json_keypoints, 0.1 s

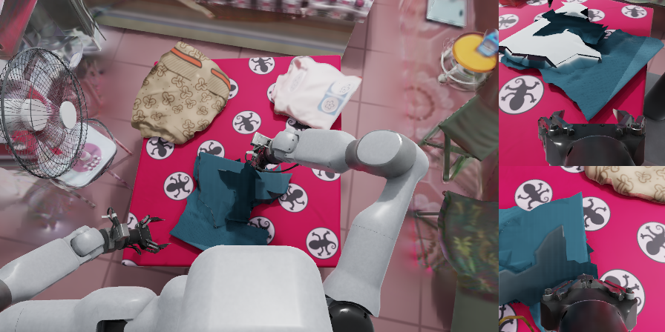R 494 -31 90, 10 36 -93, 94 -33 -3, 0. L 246 273 72, 23 -59 -77, -93 -37 1, 88. Camera 79 -30 1277, 33 1 -94, 1 -100 0
{"right": {"points": [481.4, -75.0, 200.7, 484.4, -27.9, 90.0, 503.3, -34.5, 89.5]}, "left": {"points": [218.1, 344.4, 164.4, 195.7, 253.5, 72.1, 295.7, 293.1, 71.5]}}

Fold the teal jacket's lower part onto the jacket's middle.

{"right": {"points": [481.4, -75.1, 200.7, 484.4, -27.9, 90.0, 503.3, -34.5, 89.5]}, "left": {"points": [217.3, 344.9, 156.9, 194.4, 253.7, 64.8, 294.8, 292.9, 64.2]}}
